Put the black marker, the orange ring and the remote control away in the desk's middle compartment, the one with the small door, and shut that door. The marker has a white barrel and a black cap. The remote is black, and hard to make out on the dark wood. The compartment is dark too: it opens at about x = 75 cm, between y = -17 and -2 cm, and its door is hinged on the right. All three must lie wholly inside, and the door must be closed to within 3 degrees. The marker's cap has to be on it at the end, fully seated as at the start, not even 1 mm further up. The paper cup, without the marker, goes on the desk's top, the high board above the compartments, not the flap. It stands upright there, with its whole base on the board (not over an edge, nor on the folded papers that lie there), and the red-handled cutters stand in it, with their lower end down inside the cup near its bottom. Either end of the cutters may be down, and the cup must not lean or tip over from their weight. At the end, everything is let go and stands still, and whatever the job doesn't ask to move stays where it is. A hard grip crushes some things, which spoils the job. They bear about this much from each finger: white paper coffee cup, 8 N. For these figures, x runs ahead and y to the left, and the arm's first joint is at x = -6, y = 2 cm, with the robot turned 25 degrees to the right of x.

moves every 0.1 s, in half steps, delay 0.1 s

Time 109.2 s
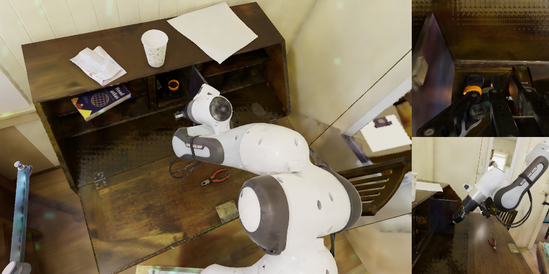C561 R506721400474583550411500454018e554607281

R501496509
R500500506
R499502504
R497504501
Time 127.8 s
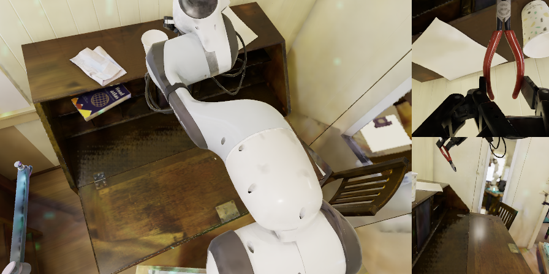C561 R504635416498574567400500498046e540597260

R504504495
R503504497
hold
hold
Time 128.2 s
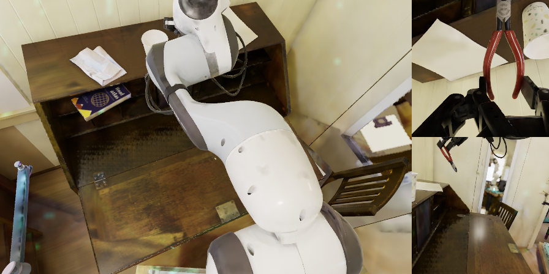C561 R504635415499575566400500498046e540597259

hold
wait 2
R479494522508494501490
R457490541516488502490
R427484569527478502490
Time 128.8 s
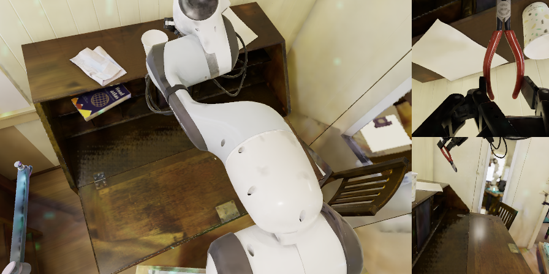C561 R504635416498574567400500498046e540597259

R403484594533472502490
R385488611537468503490
R377486622540466507490
R376490624539466510490
